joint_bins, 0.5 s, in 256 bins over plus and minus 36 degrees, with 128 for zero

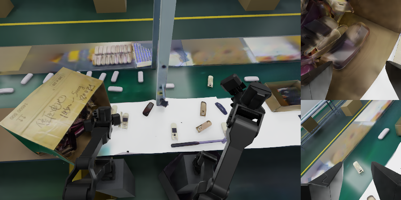R joints -30 45 70 -45 -1 33, 221 -357 374, 82 -46 -35, -58 -64 -51, 32. L joints -3 61 21 -7 -23 -6, 276 286 68, 65 37 -67, 30 -93 -23, 60. Camera -154 27 894, 55 -3 -84, -5 -100 0

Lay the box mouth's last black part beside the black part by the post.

128 128 128 128 128 128 96 149 165 133 165 148 142 176
